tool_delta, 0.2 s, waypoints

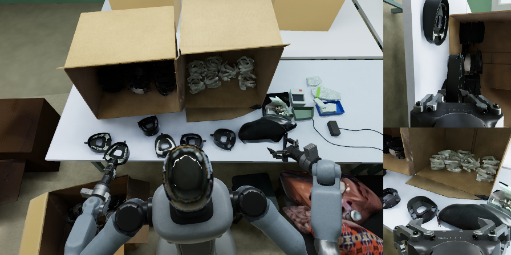R 394 1043 540, -38 57 73, 88 -3 48, 103. L -449 1192 525, 12 29 95, 3 -96 29, 26. Camera 1303, -2 85 52, 100 2 0

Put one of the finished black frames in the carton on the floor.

L499506501498499500474
